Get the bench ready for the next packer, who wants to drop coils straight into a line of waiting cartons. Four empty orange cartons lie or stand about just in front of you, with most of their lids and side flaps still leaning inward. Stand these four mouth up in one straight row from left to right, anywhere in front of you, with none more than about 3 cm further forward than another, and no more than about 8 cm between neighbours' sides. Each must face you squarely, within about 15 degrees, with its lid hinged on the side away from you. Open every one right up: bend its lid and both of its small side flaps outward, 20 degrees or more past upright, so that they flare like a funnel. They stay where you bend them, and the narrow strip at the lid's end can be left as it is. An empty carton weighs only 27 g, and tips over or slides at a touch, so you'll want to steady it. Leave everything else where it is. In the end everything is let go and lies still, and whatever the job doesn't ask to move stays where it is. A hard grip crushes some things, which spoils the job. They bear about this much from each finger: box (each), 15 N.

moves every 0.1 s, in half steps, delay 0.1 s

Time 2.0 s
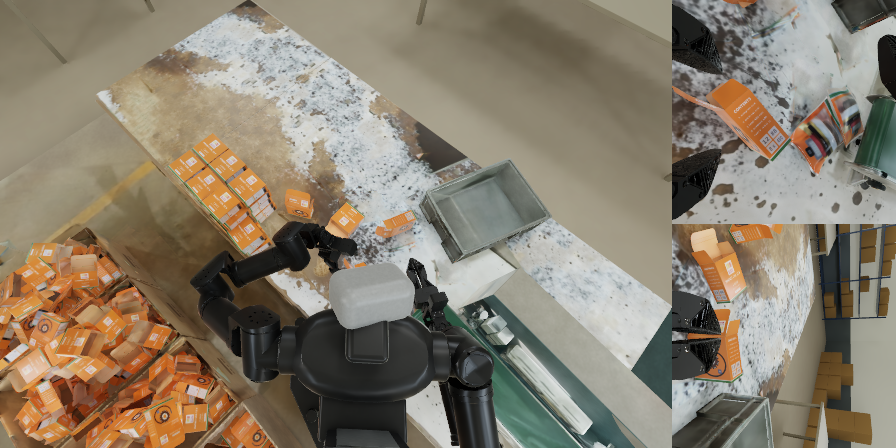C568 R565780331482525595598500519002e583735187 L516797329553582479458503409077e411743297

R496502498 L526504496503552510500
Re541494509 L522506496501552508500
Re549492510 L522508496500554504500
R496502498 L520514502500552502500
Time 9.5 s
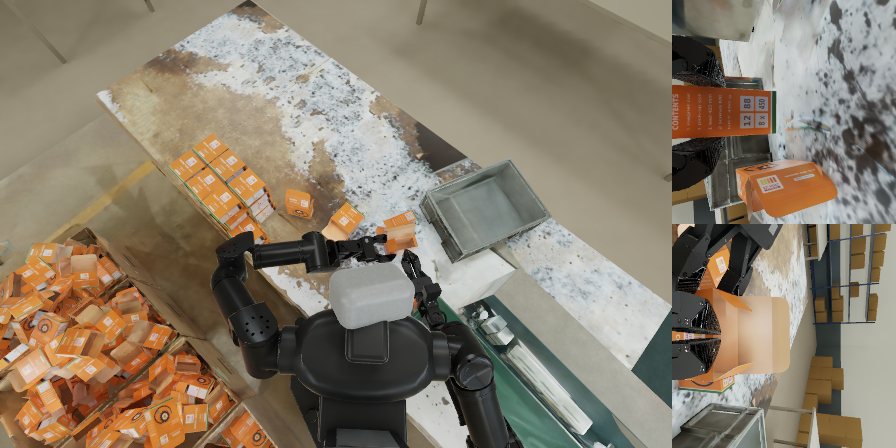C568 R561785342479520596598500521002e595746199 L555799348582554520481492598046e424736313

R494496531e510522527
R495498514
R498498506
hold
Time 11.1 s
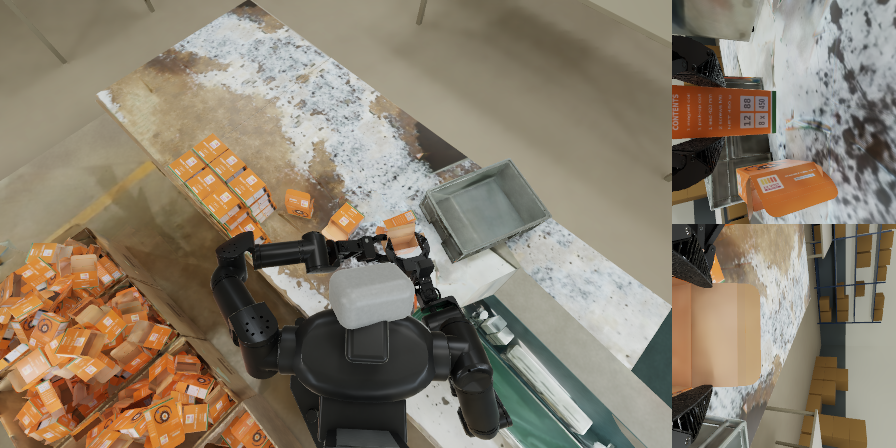C568 R558782358480523595598499521092e596758213 L555799348582554520481492598046e424736313

R497496508e507504511
R504488472e514478475
R511476441
R519470412
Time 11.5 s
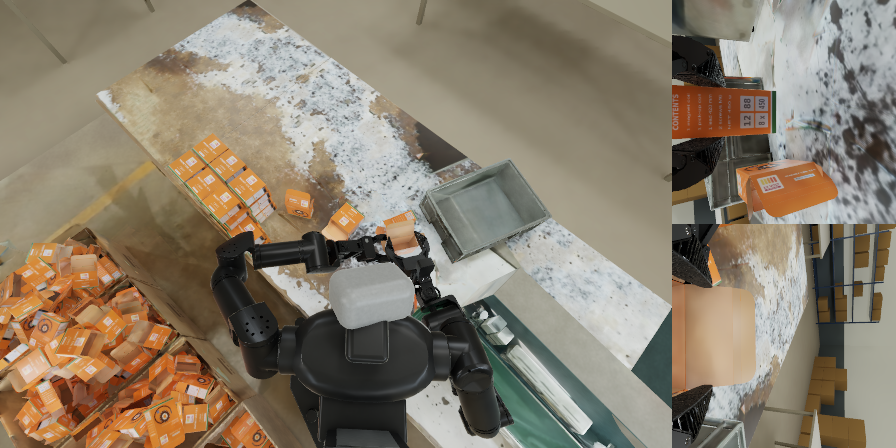C568 R558780357480522595598500521092e597756211 L555799348582554520481492598046e424736313

R524466398
R519476412
R513484433
R507492465e492462469
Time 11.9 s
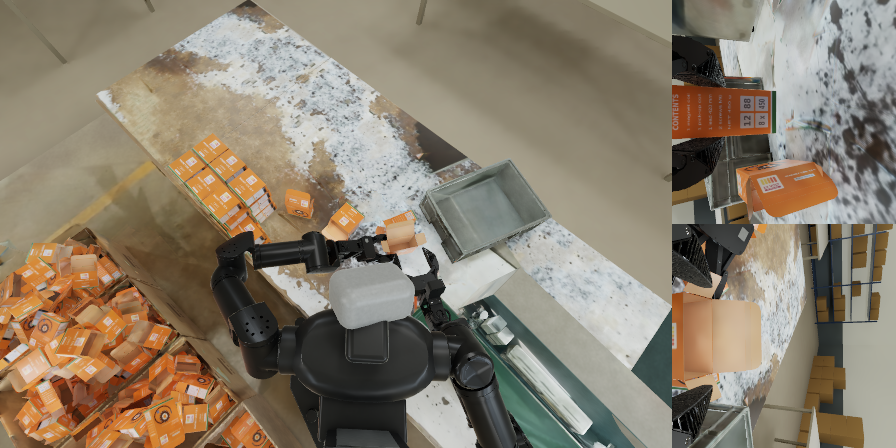C568 R562773339480522595598500521092e600741197 L555799348582554520481492598046e424736313

R501498488e491488487
hold
hold
hold
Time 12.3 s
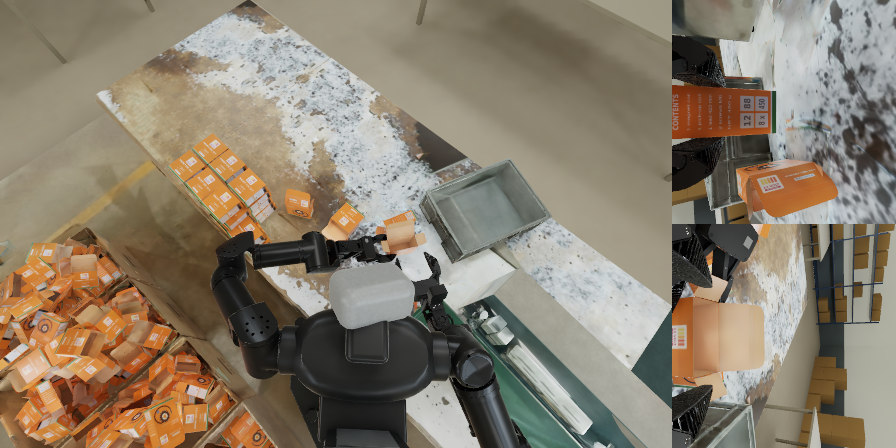C568 R562773336480523595598500521092e599737193 L555799348582554520481492598046e424736313

hold
L525520490496506498500
L551538482494512498500
L570556474490516499500
L580564474488518497500
L563566481494514498500
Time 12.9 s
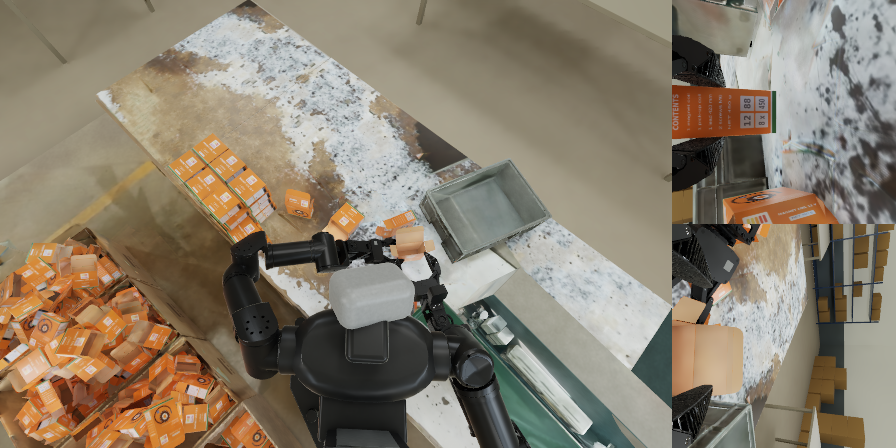C568 R562773336480522595598500521092e599737193 L566807343585553508491498600046e434740315

L541564487500510502500
L520550494
L510538499
L502526502
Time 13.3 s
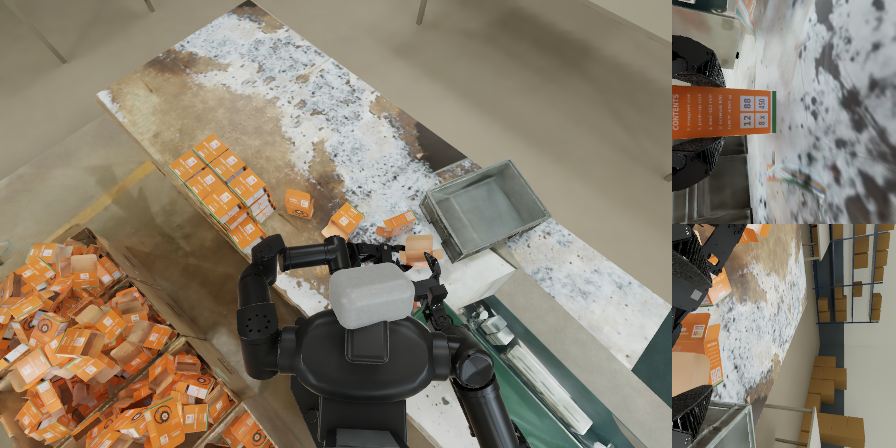C568 R562773336480522595598500521092e599737193 L574817341585553502498499600046e445745315

L500518502
L500508502
L498504502
hold
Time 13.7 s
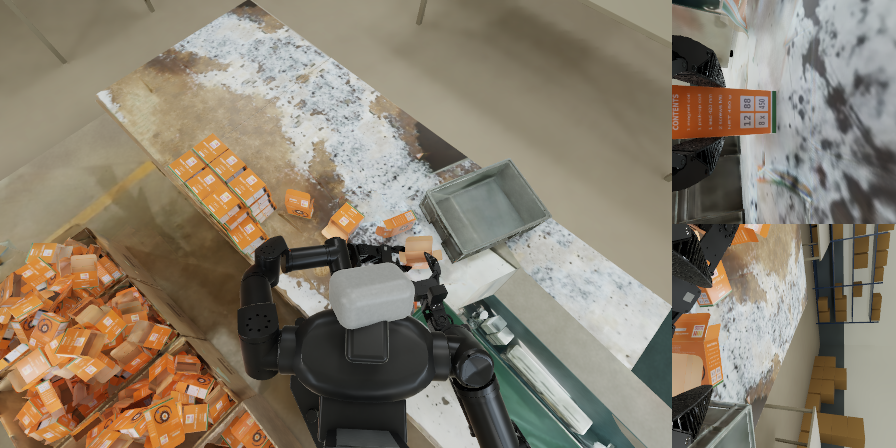C568 R562773336480522595598500521092e599737193 L575820341585553502498500600046e447747314

hold
L498502502500500500524
L498502502500500500524
L498502502500500500519
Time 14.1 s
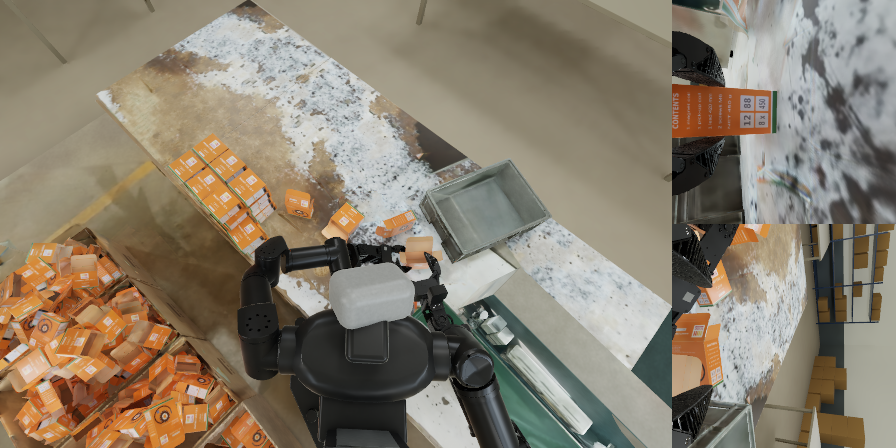C568 R562773336480522595598500521092e599737193 L575820341585553502498500600057e447747314

L500500500500500500508
hold
hold
hold
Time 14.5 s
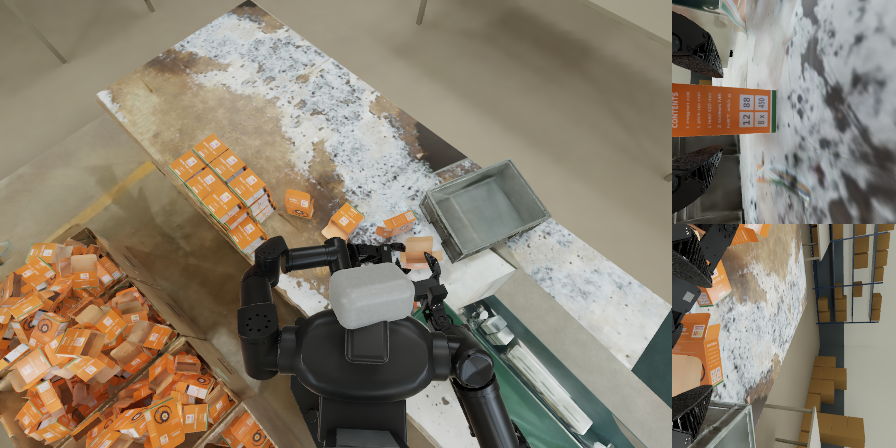C568 R562773336480522595598500521092e599737193 L575820341585553502498500600070e446747314

hold
L488492499
L476486500
L444466506
L420450506502498502500
L421436538513494509500
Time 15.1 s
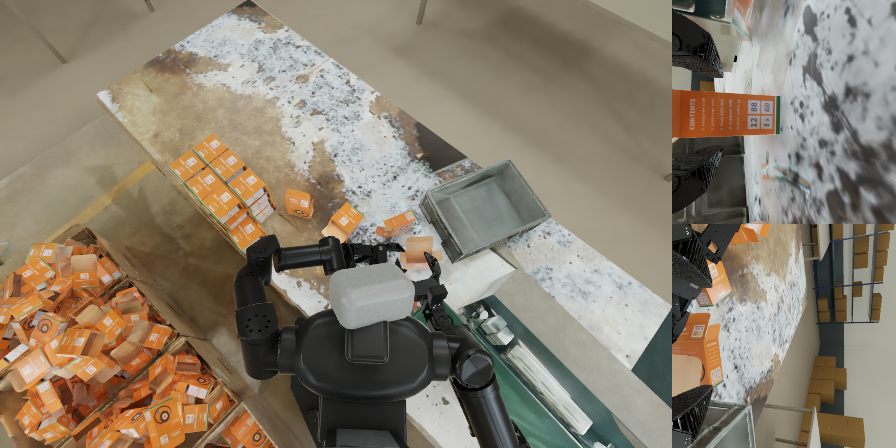C568 R562773336480522595598500521092e599737193 L570817340585553501498500600070e441745314

L435430565523492514500
L459426592521480510500
L470438605515466507500
L495468609495462508500
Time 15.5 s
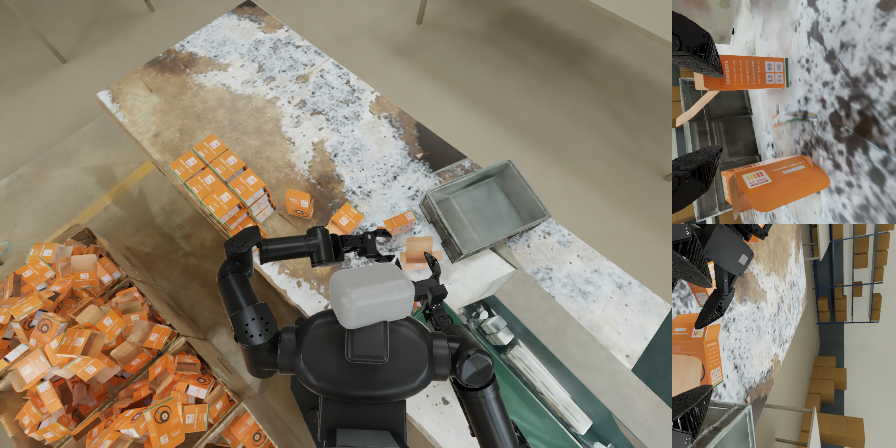C568 R562773336480522595598500521092e599737193 L556804354579559519486487598070e430734317

L515490613479462508500
L526494598480472506500e574506524
L522500575482480505500e568502519
L513502537488490503500
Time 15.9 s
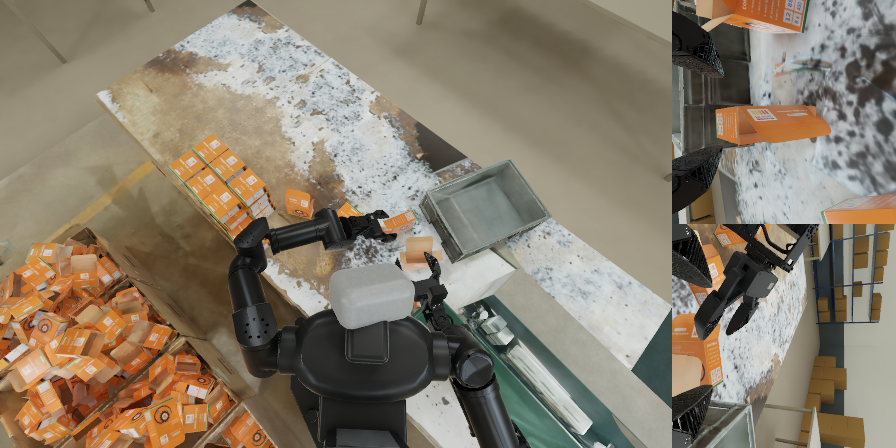C568 R562773336480522595598500521092e599737193 L557803372570566528466495594070e438733321

L507496515
L500496506
hold
hold
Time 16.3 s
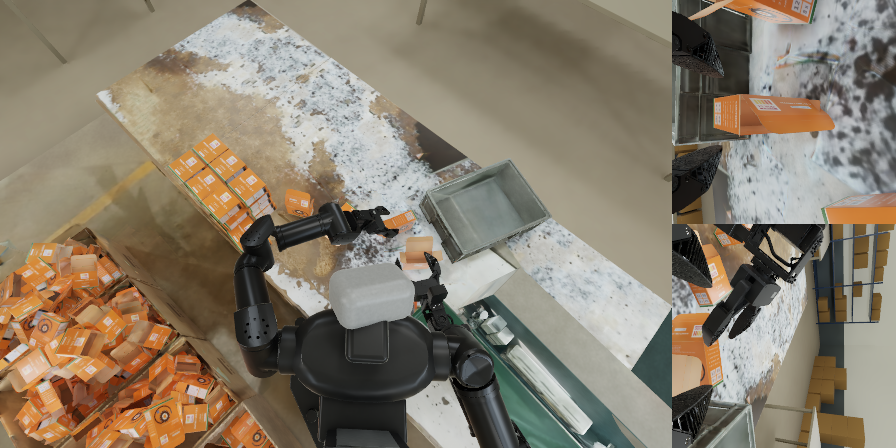C568 R562773336480522595598500521092e599737193 L558803377568568528462500593070e444733323

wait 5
L521516510500498500492
L540534523502498500492
L548544518502500498494
L541550515
L531540512
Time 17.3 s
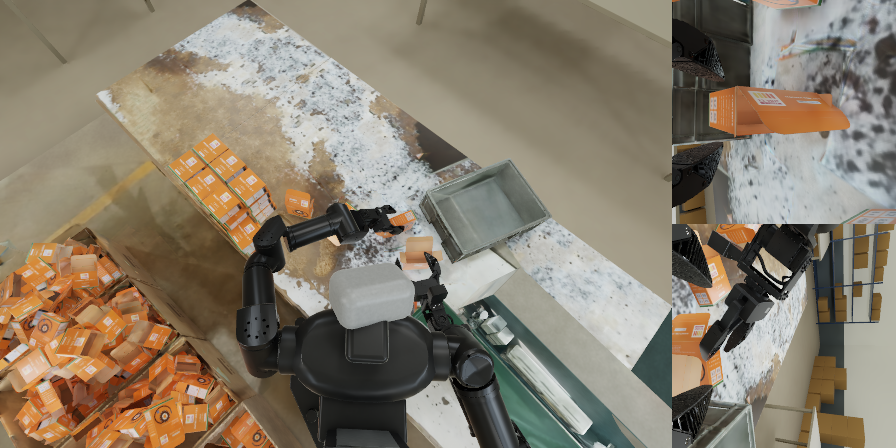C568 R562773336480522595598500521092e599737193 L566808381568567529462499592063e452735323

L525530506
L510516503
L502510500
hold
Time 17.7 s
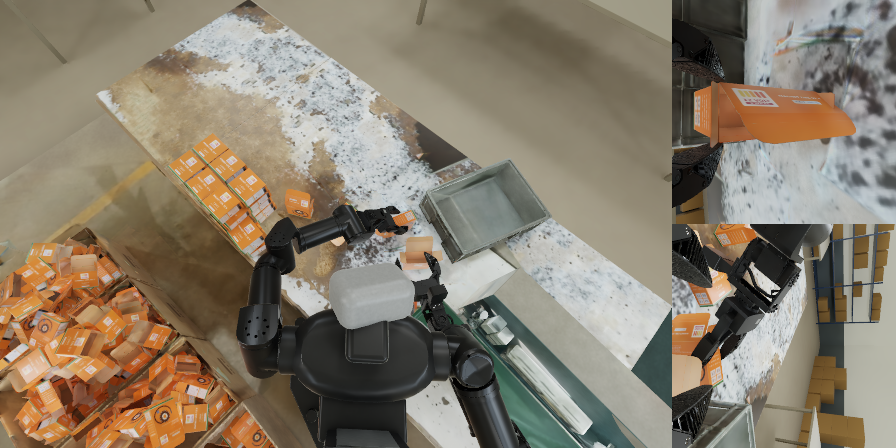C568 R562773336480522595598500521092e599737193 L570813383568567529462499592063e459737322

hold
hold
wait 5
L500500498500500500480
L500500500500500500480
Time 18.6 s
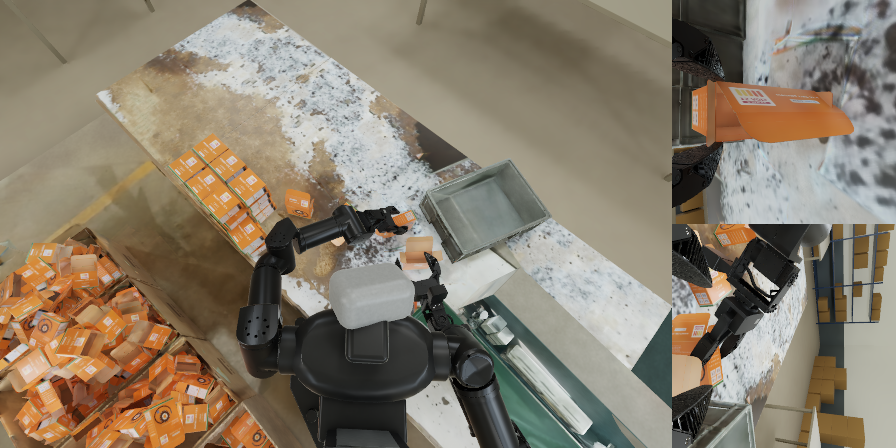C568 R562773336480522595598500521092e599737193 L570813383568567529462499592061e459737322

L500500500500500500485
L498500500500500502495
hold
hold
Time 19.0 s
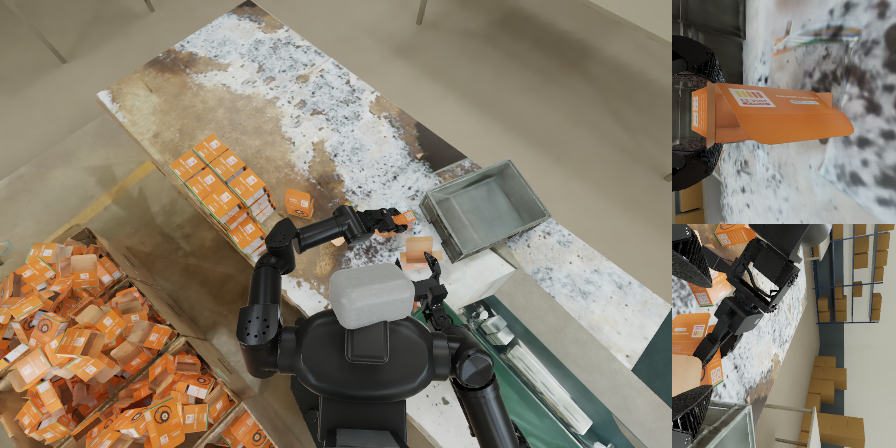C568 R562773336480522595598500521092e599737193 L570813382568568529462499592046e459737322

hold
hold
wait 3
R500500500500500500460 L500474500
R500500500500500500460 L500448500
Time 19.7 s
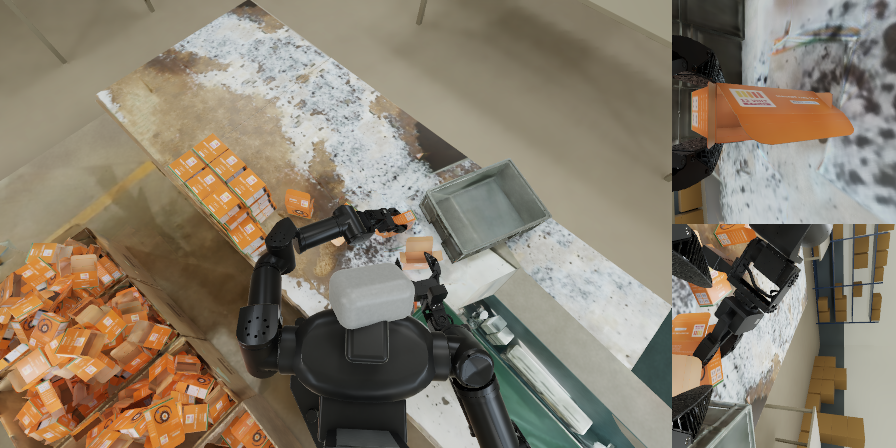C568 R562773336480522595598500521090e599737193 L569813382567568528462499592046e458736322

R500500500500500500460 L463436491487488485500
R500500500500500500460 L426442478476478472500
R500500500500500500460 L406466475465472469500
R500500500500500500460 L420472474461472467500
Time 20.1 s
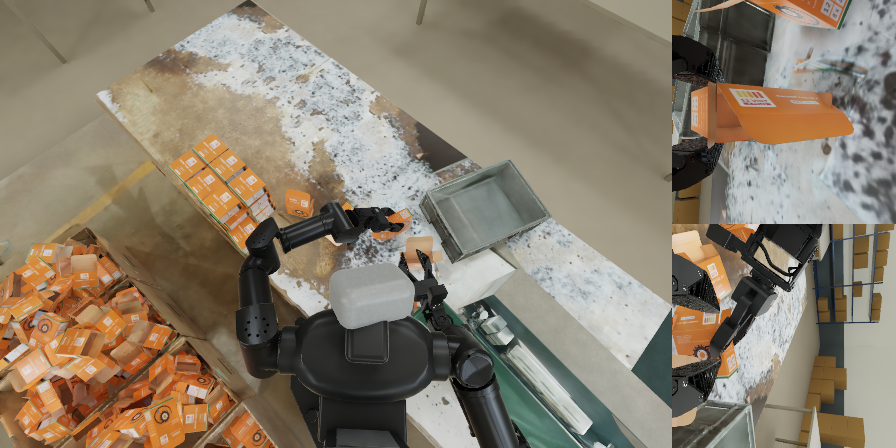C568 R562773336480522595598500521040e599737193 L561802378573563527454516587046e445737320

R500500500500500500473 L438476483461472469500
R500500500500500500488 L445484490460472471500
L459486495458472471500
L464490501458472473500
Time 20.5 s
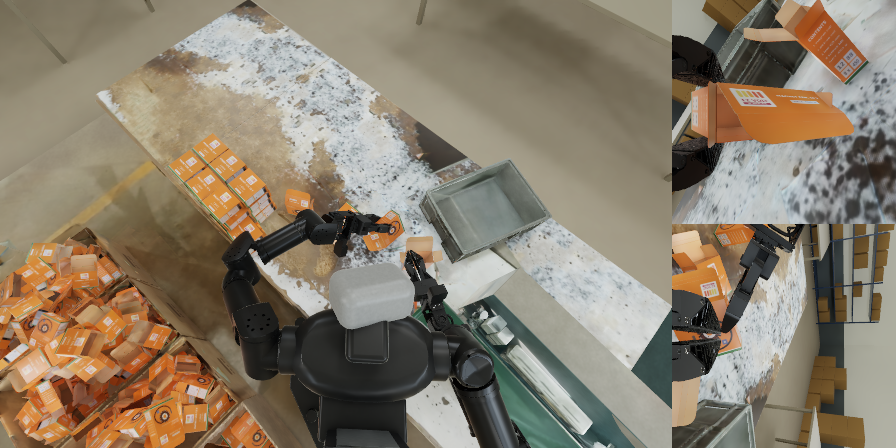C568 R562773336480522595598500521004e599737193 L550798373581554524446551567046e430742312

L472494502458472475500
L474500504456470477500
L482500503454470480500
L484502505454470480500
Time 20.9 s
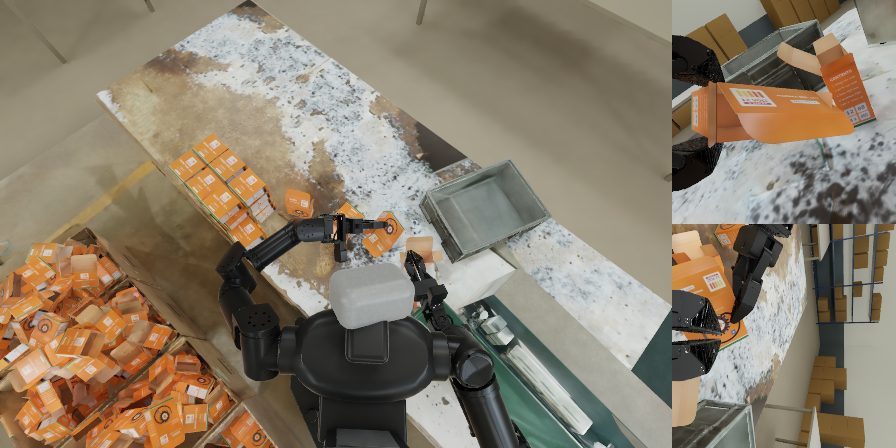C568 R562773336480522595598500521003e599737193 L546796372585547524447575540046e426746307

L489502507456468481500
L492504505457468483500
Re510498503 L500500498456468481500
Re512498503 L502500498454468482500
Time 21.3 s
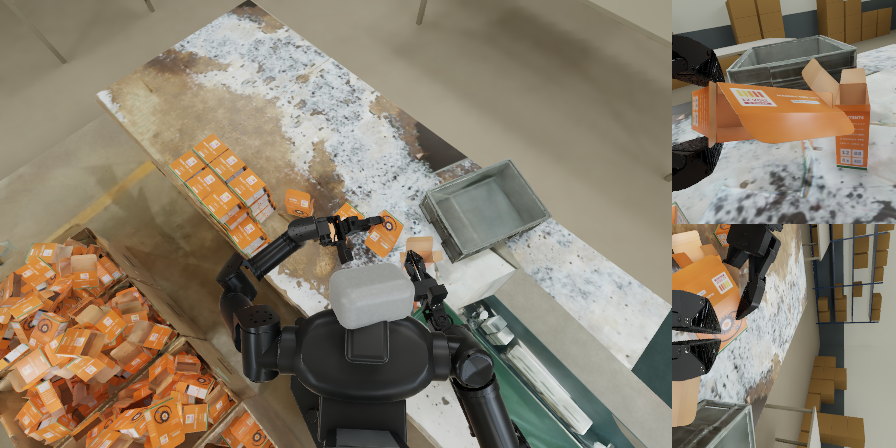C568 R562773336480522595598500521003e599737193 L544796373585544528454589500046e426751301

L502500496455468484500
L502498500457466485500
L506498496459466485500e524542448
L506498494459464485500e530544445
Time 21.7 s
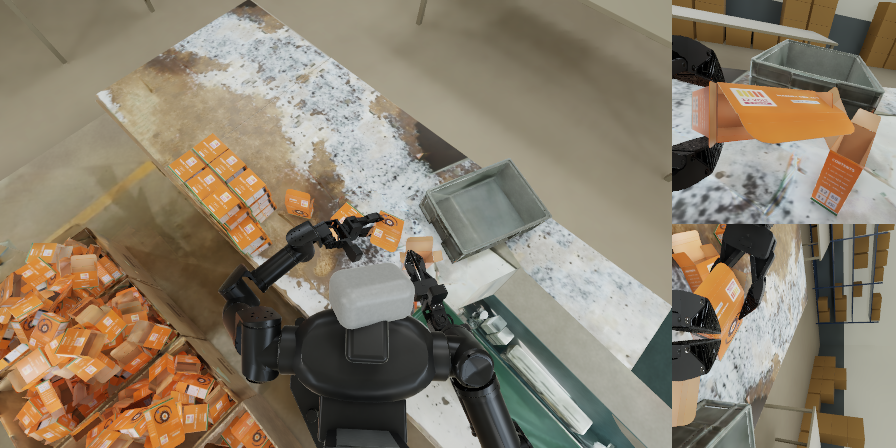C568 R562773337480522595598500521003e600737194 L544797373582546534470585457046e428758292

R495504508500500494500 L506496494457462483500
R489508517499498490500 L506494494459462485500
R482504525501496488500 L505494492459462487500
R480504532503496486500 L507492489459460487500
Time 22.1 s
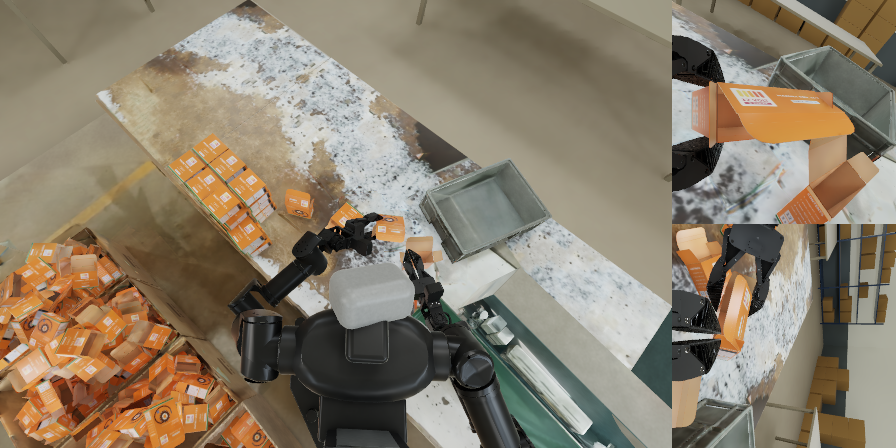C568 R561775338480525595598495522003e601739196 L545797372576550542494569428046e435766283

R483508533499494490500 L505490490461460487500
R489518533496492494500 L507490489463460487500
R492512529496492496500 L503492492471466490500
R492508523498494496500 L505492492477476492500
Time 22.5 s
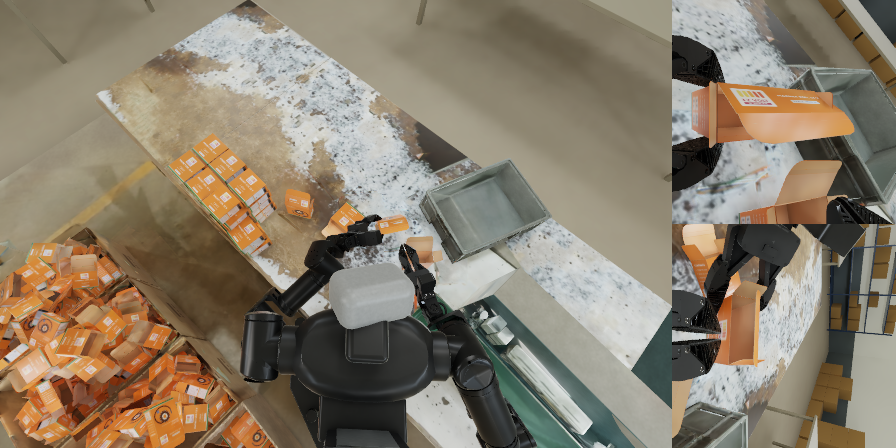C568 R558777344478527594596490525003e602745202 L545797370568557547519548414046e446770277

R495500512 L502498496488488497500e511498509
R498500504 Le493496513
L494500504
L494502502
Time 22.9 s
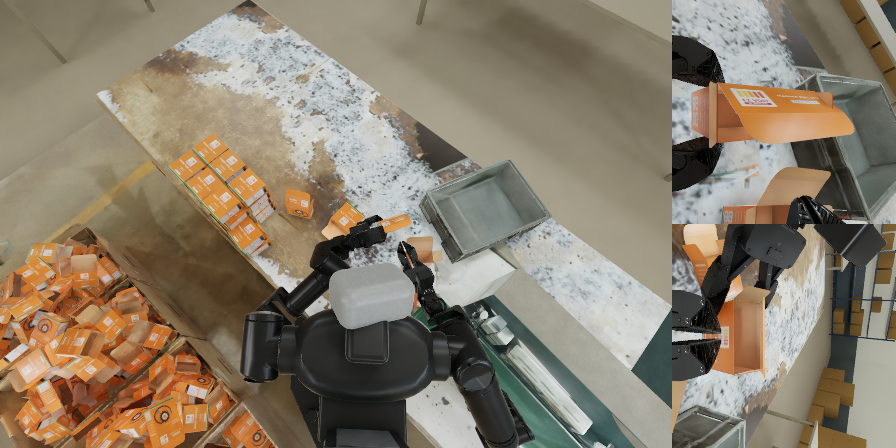C568 R557778346476529593595489528003e603748205 L546795369565559548529539412046e451771277

L494502502
L496502502
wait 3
R495502518
R491504535
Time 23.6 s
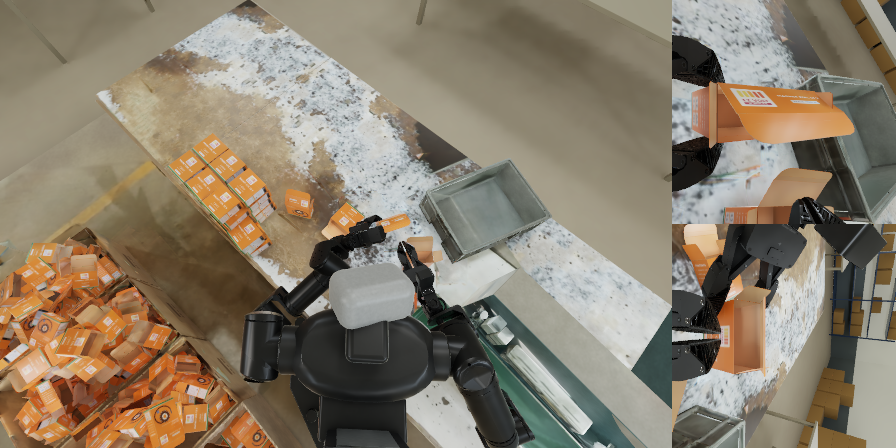C568 R557779347476529593595488528003e603749207 L546795369565559548529539413046e450771277

R484498549498500502500
R482498558
R481486560
R482486554
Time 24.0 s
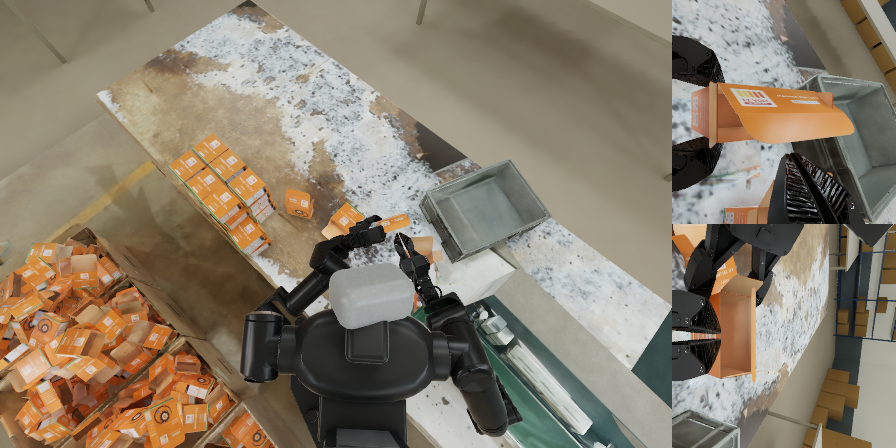C568 R555780356476531592595489528003e602757216 L546795369565559548529539413046e450771277

R482480546
R483478541
R483476539e476528546
R485478539e476526546
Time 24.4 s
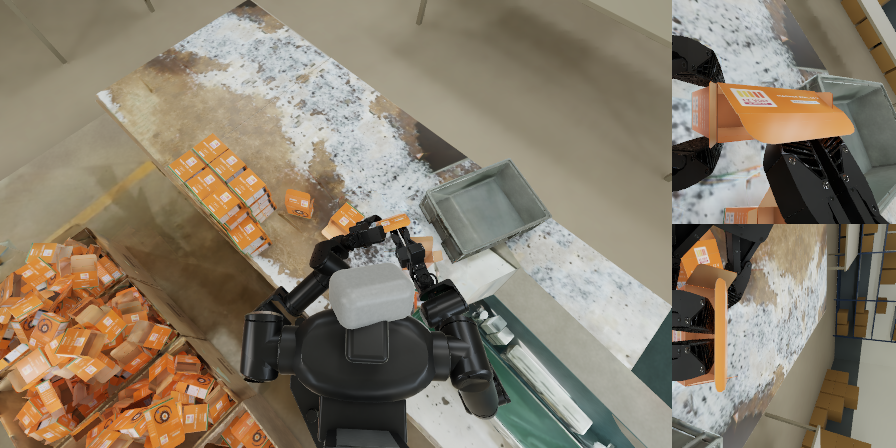C568 R552777365476531592595489528003e599763226 L546795369565559548529539413046e450771277

R486480531
R490484523
R493492513
R494496504
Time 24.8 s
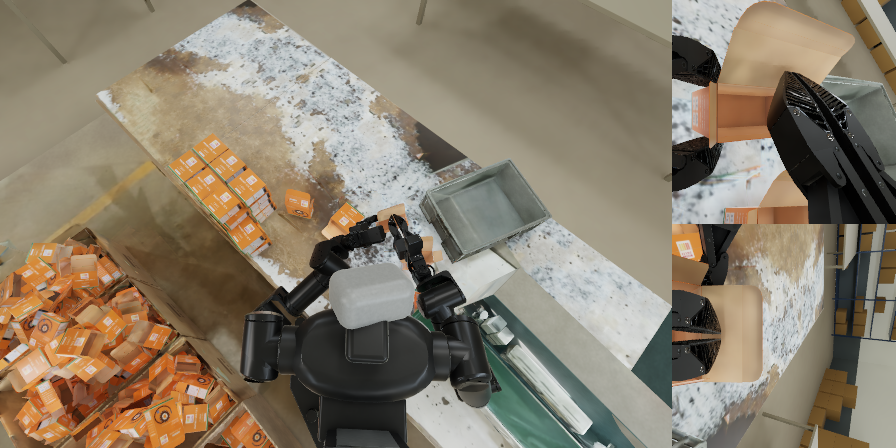C568 R550774371476530592595488528003e596766233 L546795369565559548529539413046e450771277

R496500500
R496500498
R496500498
R496498500
hold
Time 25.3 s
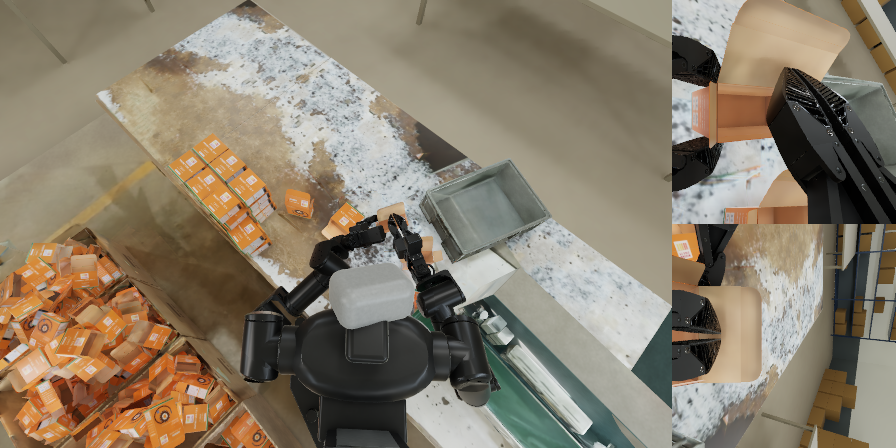C568 R550774371476530592595489528003e596767233 L546795369565559548529539413046e450771277

hold
R503506488500500500540
R508514477500500500540
R510520477498500500540
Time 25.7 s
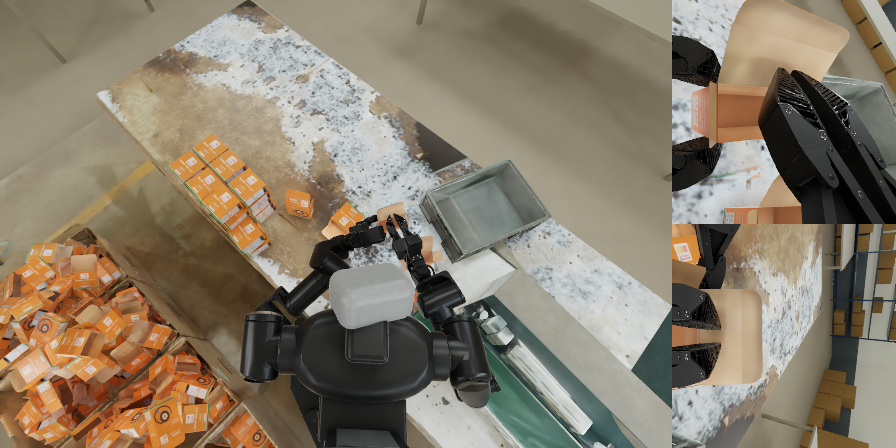C568 R550774370476529592595490528021e596766232 L546795369565559548529539413046e450771277

R509518485498500500540
R506514498500500498540
R504516504500500498539
R501514508500500500526
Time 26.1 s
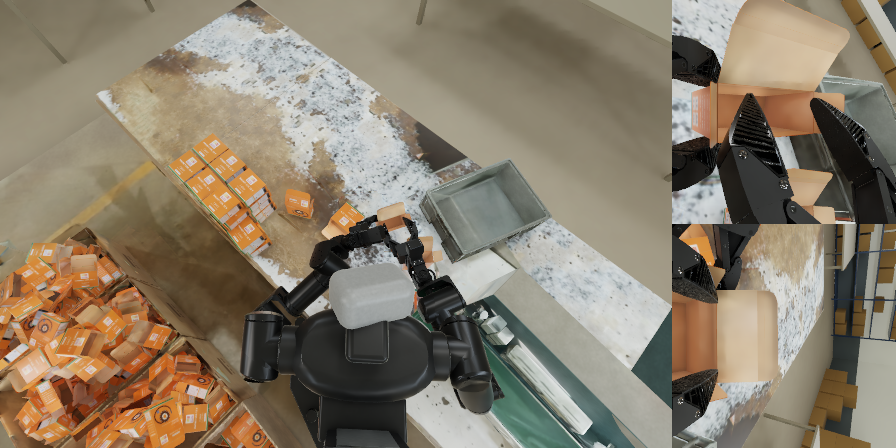C568 R551777368476530592595490528066e597765228 L546795369565559548529539413046e450771277

R501514510500500500514
R500508506500500500505
hold
R504488480
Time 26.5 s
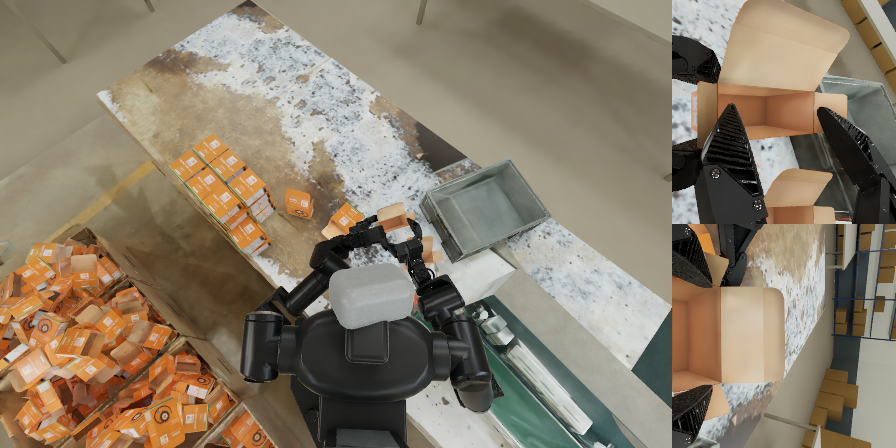C568 R551779369476530592595490528092e597765228 L546795369565559548529539413046e450771277

R511478457
R517470436
R522468426
R519472436
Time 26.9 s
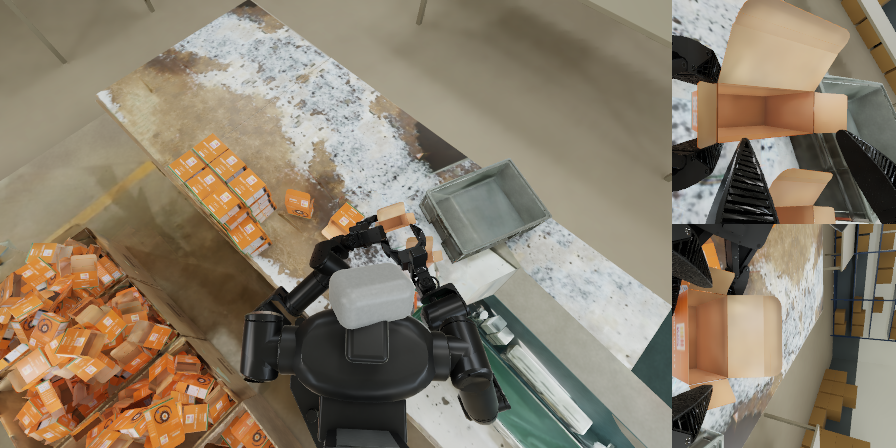C568 R553774360476529592595490528092e599761221 L546795369565559548529539413046e450771277

R514482451
R508490475
R503498492
hold
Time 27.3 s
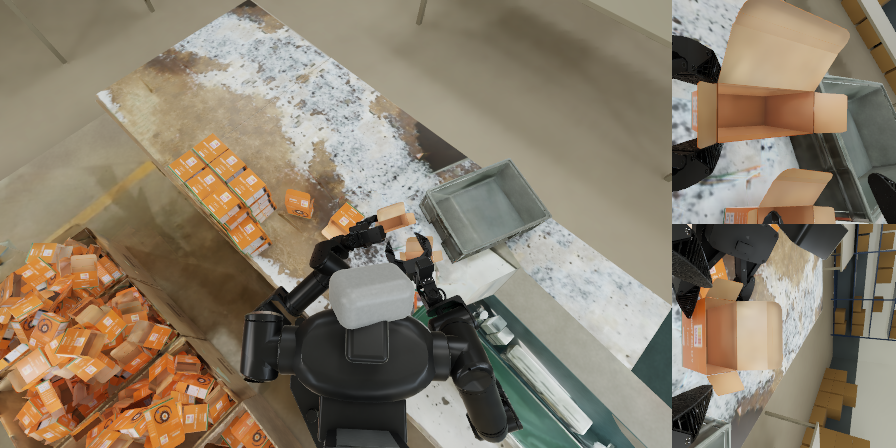C568 R555771352476530592596490528092e601754211 L546795369565559548529539413046e450771277

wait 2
L480524474490514501500
L462546449478526504500
L437570433469532508500
L436576421461536509500
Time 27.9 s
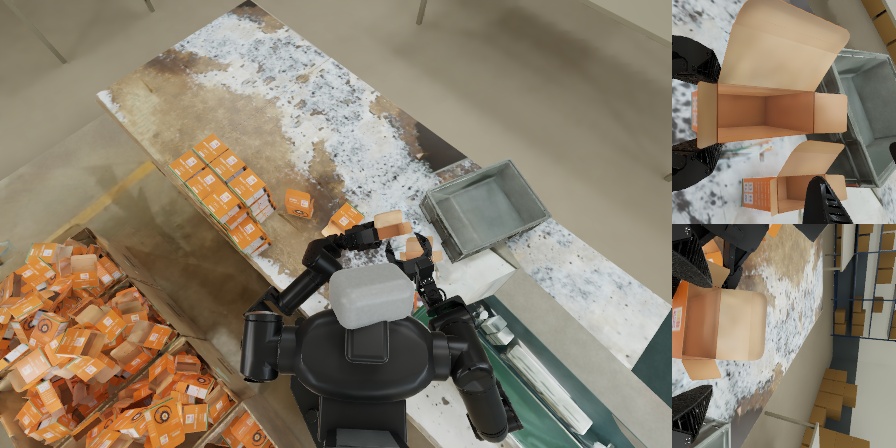C568 R555771352476530592595490528092e601754211 L542802361569565531516528405046e444769278

L442574422459526509500
L458562425461518509500
L488550453478510504500
L505546490
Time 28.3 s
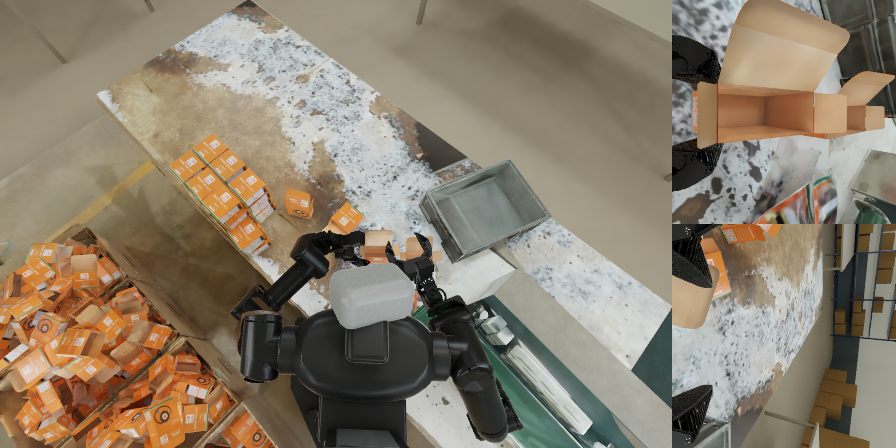C568 R555771352476530592595490528092e601754211 L532816344569573499497502400046e436767279

L510532497
L508520495
L506508498
L504502498
